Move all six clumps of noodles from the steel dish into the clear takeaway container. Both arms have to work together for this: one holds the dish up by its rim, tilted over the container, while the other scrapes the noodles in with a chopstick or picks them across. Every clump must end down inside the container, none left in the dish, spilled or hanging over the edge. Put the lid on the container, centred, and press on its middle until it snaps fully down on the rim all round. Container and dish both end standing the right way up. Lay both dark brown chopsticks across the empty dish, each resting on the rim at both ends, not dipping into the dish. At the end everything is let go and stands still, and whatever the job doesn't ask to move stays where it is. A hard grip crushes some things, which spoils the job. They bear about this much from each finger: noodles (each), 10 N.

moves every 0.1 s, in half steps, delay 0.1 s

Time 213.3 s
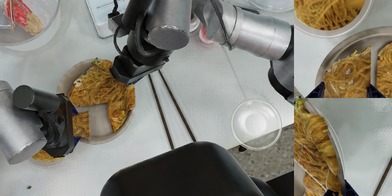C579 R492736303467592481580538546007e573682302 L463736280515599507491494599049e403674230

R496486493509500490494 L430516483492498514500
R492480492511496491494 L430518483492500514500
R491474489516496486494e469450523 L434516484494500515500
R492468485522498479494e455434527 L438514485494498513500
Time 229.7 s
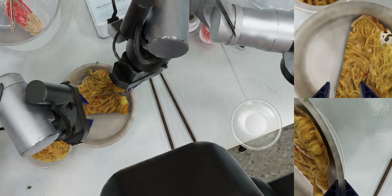C579 R492738301468593483580536548007e575675305 L471734288519597514474492596037e406673236

L520494510505518497500
L516496509502514499500
L509498506502508499500
L507498504502506499500
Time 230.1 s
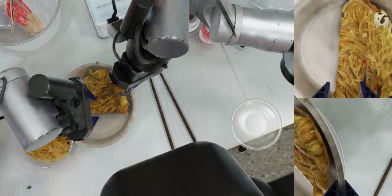C579 R492738301468593483580536548007e575675305 L475733290522596514485489598037e407673238

L507498504502508499500
L511496505502510499500
L511496505502510499500
L511496505502510499500
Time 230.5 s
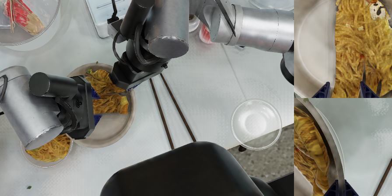C579 R492738301468593483580536548007e575675305 L477733290524596514491487599037e408674239

L505498504
hold
hold
hold
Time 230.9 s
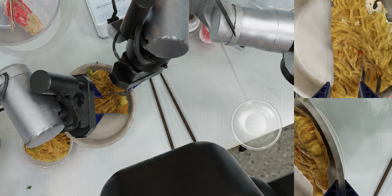C579 R492738301468593483580536548007e575675305 L478733291525596514494487599037e408674239

L506518502
L510532501
L509532498496500501500
L506526502
L505522504
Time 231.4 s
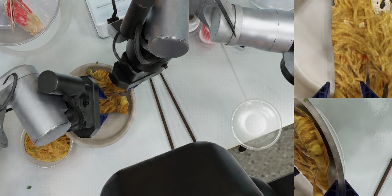C579 R492738301468593483580536548007e575675305 L480738291525596513494488599037e410676240

L504520501
L504516501
L502512501
L502510501
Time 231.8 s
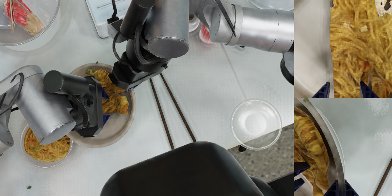C579 R492738301468593483580536548007e575675305 L481741292525596513494488599037e411678240

L501512502
L501514502
L502512501
L502508501500502500495
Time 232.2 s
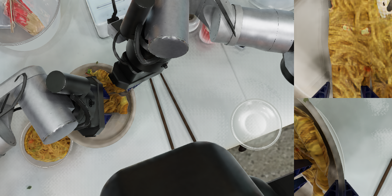C579 R492738301468593483580536548007e575675305 L481743292525596513494488599037e412679240

L500502500500502500495
L498500499500500500495
L498500499500500500495
hold
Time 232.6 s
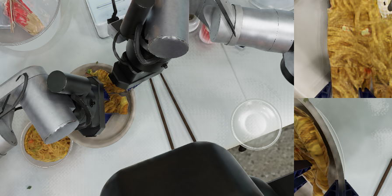C579 R492738301468593483580536548007e575675305 L482744292525596513495488599031e412680240

hold
hold
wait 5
L494480498
L489460495
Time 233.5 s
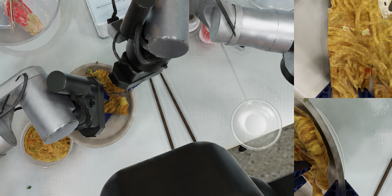C579 R492738301468593483580536548007e575675305 L481744292525596512495488599030e411679240

L477448494
L468448487499500504500
L454474479497500510500
L443496474497500512500
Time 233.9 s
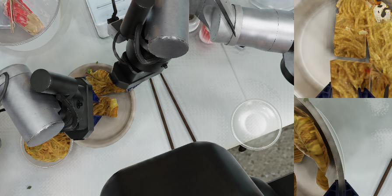C579 R492738301468593483580536548007e575675305 L475735289523597511495489599030e408674238

L447506473495500511500
L449510474493502511500e485500477
L444514470493502511500e486500475
L445514473495500511500
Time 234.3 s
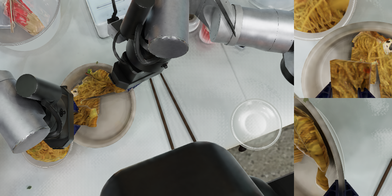C579 R492738301468593483580536548007e575675305 L463736283514599507497493600030e404671233

L449510476495500511500
L452510477495500511500
L460510479495500509500
L469508483496502507500
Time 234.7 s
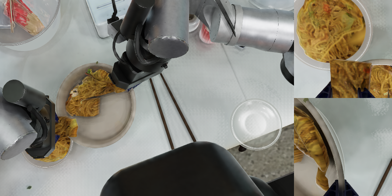C579 R492738301468593483580536548007e575675305 L452738278506600504497497600030e401669228

L476506487
L482506491497500503500
L485504494
L487504494499500504500
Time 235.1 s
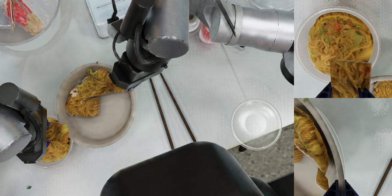C579 R492738301468593483580536548007e575675305 L447740275503600501498499600030e399668226

L489504495
L491502494
L489502495499500502500e497486497
L491502495499502502500e498486501
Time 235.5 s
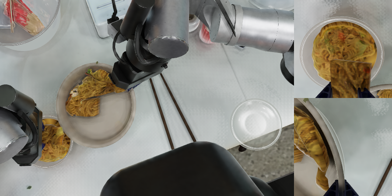C579 R492738301468593483580536548007e575675305 L445740274501600501497499600030e399668225

L492502498
hold
hold
hold
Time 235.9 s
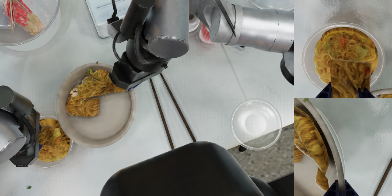C579 R492738301468593483580536548007e575675305 L443740274500600501498499600030e398666224

hold
L505520497
L509540496
L510558494
L505564497
L503560497
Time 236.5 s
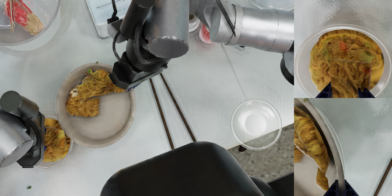C579 R492738301468593483580536548007e575675305 L444749273500600501498499600030e399670224

L502554499
L502542499
L501532498
L502516501499500502506
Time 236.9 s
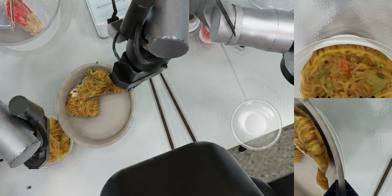C579 R492738301468593483580536548007e575675305 L444759273500600500498500600029e400675224

L502504501499500502506
hold
hold
hold
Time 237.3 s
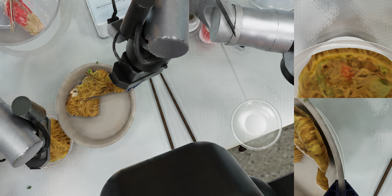C579 R492738301468593483580536548007e575675305 L444761273500600500498500600034e401676224

hold
L501474502
L502446501
L500414506502500499515
L504396509501500498515e493464504
L521420529505500495508e503484519
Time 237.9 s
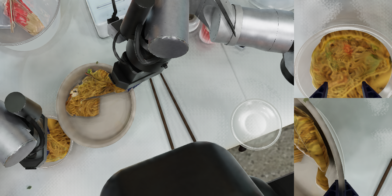C579 R492738301468593483580536548007e575675305 L445748273500600499498501600045e400671225

L542454545509502490500
L548468544506502487500
L547474550508502488500
L550484551508502488500
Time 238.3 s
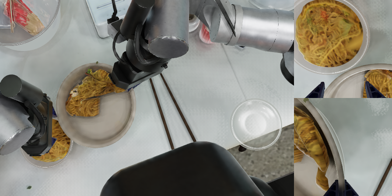C579 R492738301468593483580536548007e575675305 L453738281507600504499496600049e402670230

L552488552508502488500
L532490534504502493500
L531490531504502493500
L539490538505502489500
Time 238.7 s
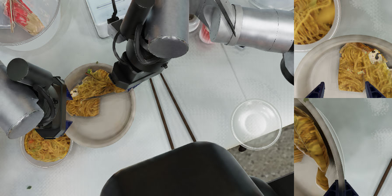C579 R492738301468593483580536548007e575675305 L461735289514599508500492600049e405672236

L541490538505502489500
L531492531504500493500
L521494522504500495500
L516494519504500495500
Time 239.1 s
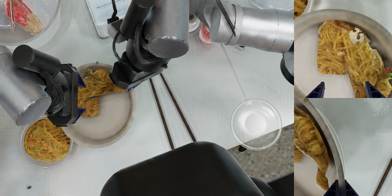C579 R492738301468593483580536548007e575675305 L468734296520597510500489599049e409673240

L516494517
L515494514503500497500
L511496513
L509498511501500496500
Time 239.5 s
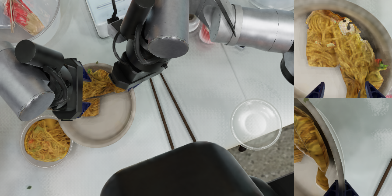C579 R492738301468593483580536548007e575675305 L471733299523597512500488599049e410673242

L509498511
L510498509501502498500
L512496509503502497500
L509498506
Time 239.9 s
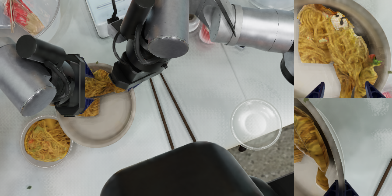C579 R492738301468593483580536548007e575675305 L473733301524596513500487599049e411674243

L503500503
hold
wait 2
L502500501500500500509
L500500500500500500509
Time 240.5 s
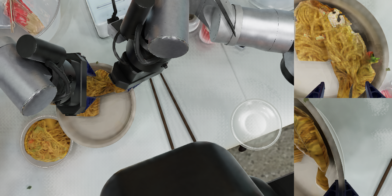C579 R492738301468593483580536548007e575675305 L474732301525596513501486599051e412674243

L500500500500500500505
hold
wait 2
L500500500500500500495
L500500500500500500495
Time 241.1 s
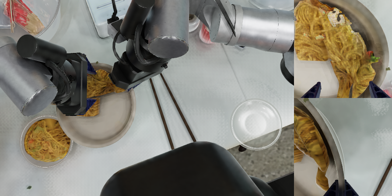C579 R492738301468593483580536548007e575675305 L474732301525596513501486599057e412674243

hold
hold
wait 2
L501510502498492499500
L503520503499486498500
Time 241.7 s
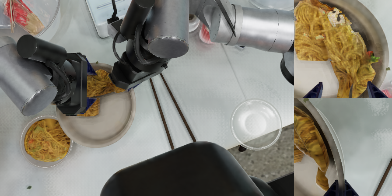C579 R492738301468593483580536548007e575675305 L474733302525596513499486599053e412674243

L508532502499482496500
L508534500497482497500
L507524498497490497500
L506518502
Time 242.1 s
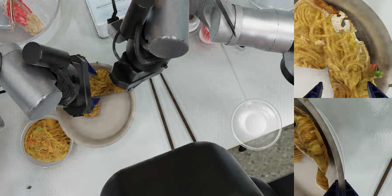C579 R492738301468593483580536548007e575675305 L475738303525595515487488598053e412677242

L506518502500498500500
L506518500
L504514499
L504510501
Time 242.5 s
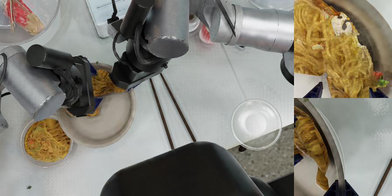C579 R492738301468593483580536548007e575675305 L476741303525595516486488598053e413679242

L504510501
L504512501
L504512499
L504508499
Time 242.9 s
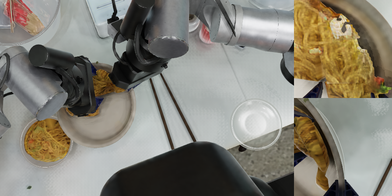C579 R492738301468593483580536548007e575675305 L476743304525595516485488598053e414680242

L502504499500498500495
L502502499500498500495
L502502499498500499495
L502502499500502500495
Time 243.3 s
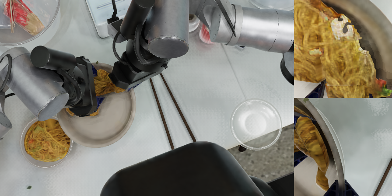C579 R493738301468593483580536548007e575675305 L476744304525595516484488598048e414681242

L501502498500502500495
L501502498500500500495
L500500500500500500495
hold
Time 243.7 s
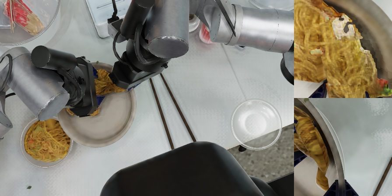C579 R493738302468593483580536548007e576675305 L477744303525595516485488598042e414681242

hold
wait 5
L493478496
L488456492
L477446485499500502500
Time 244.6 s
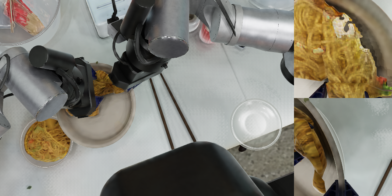C579 R492738301468593482580537547007e576675305 L475742302525596515485488598042e413679242

L467448477497500503500
L455474467495500509500
L449498459495500511500
L451510453493500511500
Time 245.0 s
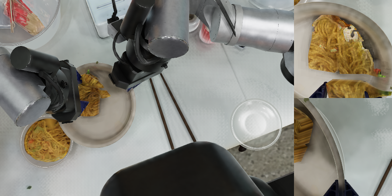C579 R492738301468593483580536547007e576675305 L468734297521597513486490598042e408674239

L449512453492500512500
L449512453492502512500
L447512452492502512500
L449512453492502512500
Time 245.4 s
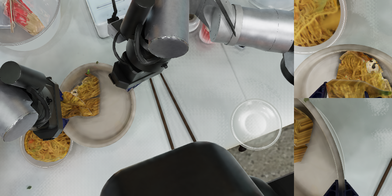C579 R492738301468593483580536547007e576675305 L456737288512599508487494599042e403671232

L456512457493502511500
L464510465494500509500
L470508473496500507500
L481506480
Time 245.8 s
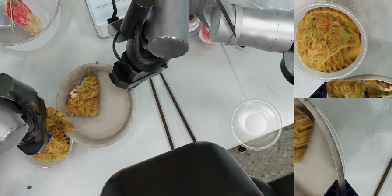C579 R492738301468593483580536547007e576675305 L447739280505600503488497599042e400669227

L484504483497500503500
L485502488
L487502488497502503500
L491502489
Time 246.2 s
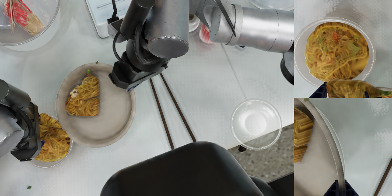C579 R492738301468593483580536547007e576675305 L444740277503600502488499599042e399668225

L492502490499500504500
L490502491
L490502491
L490502491498500501500
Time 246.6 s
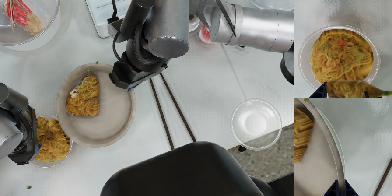C579 R492738301468593483580536547007e576675305 L442740275501600501488499599042e398668224

L495500495e498486501
Le498486501
hold
hold
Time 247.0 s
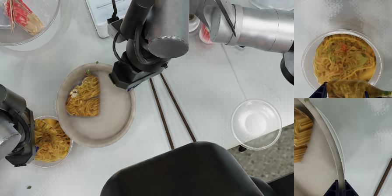C579 R492738301468593483580536547007e576675305 L441741274500600500488500599042e398666223

hold
L502518501
L504536501
L505554497
L504560499
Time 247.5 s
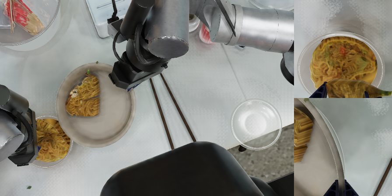C579 R492738301468593483580536547007e576675305 L441745274500600500488500599042e398668223

L503556497
L503548497
L501538498
L501530498
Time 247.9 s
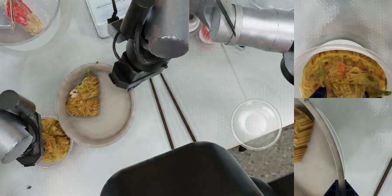C579 R492738301468593483580536547007e576675305 L441756274500600500488500599042e400673223

L500516500500502500506
L502506499500502500506
hold
hold
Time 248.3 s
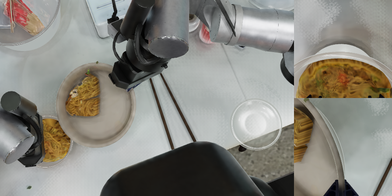C579 R492738301468593483580536547007e576675305 L441758274500600500488500599046e400675223

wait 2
L502476501
L500452500
L500420508502498501512
L504402509502496499512e493468504
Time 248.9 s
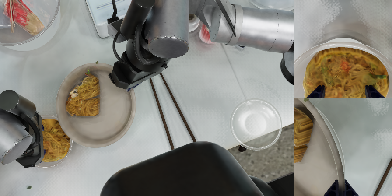C579 R492738301468593483580536547007e576675305 L442752274501600499488501599049e400672223

L523424531506492493500e502486515
L539458546507486489495
L544472545506486487495
L543480547506486487500
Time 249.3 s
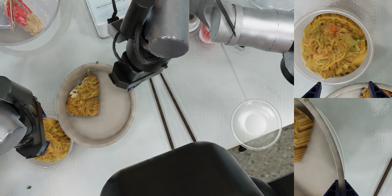C579 R492738301468593483580536547007e576675305 L447739280506600502481499598055e400670227

L546486552506482485500
L548488550506482485500
L545488549506484487500
L542490545505486489500
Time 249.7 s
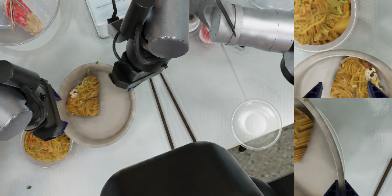C579 R492738301468593483580536547007e576675305 L457737289516598507469498595054e403672232

L533490538505488491500
L527492532505490491500
L518494524504494495500
L514496518503494497500
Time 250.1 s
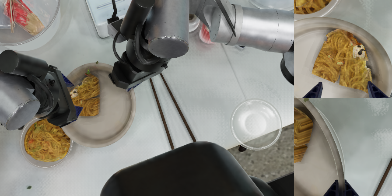C579 R492738301468593483580536547007e576675305 L464735296522597512461497592054e406674236

L512494516503494497500
L511496513501496496500
L511496513501496496500
L509496511
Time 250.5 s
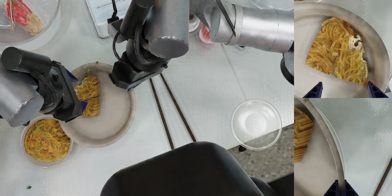C579 R492738301468593483580536547007e576675305 L467735299524596514458497591054e408675238

L508496510503498497500
L507496512503496497500
L508498510
L505498505
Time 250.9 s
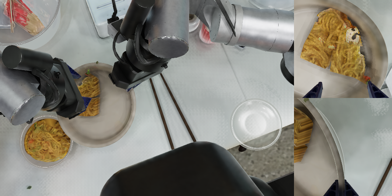C579 R492738301468593483580536547007e576675305 L468734301525596515456497590054e408676238

L501498504
hold
hold
hold
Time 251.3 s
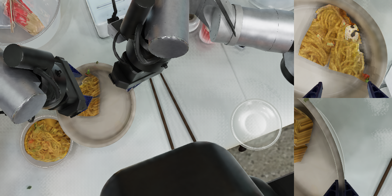C579 R492738301468593483580536547007e576675305 L469734302525595516456497590054e409676239

hold
L501518502498494499500
L503532505496490499500
L504532501494492498500
L504524501
L504522501
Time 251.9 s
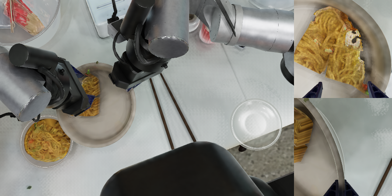C579 R492738301468593483580536547007e576675305 L470739303525596515451499587054e410678239

L504520501
L504516501498498499500
L502512501
L502510501
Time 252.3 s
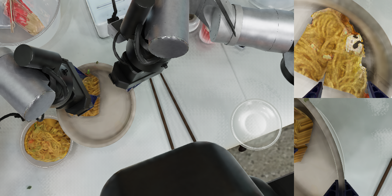C579 R492738301468593483580536547007e576675305 L470742303525596514451500587054e411680240

L502512501
L504514501
L502512499
L501506498500500500495
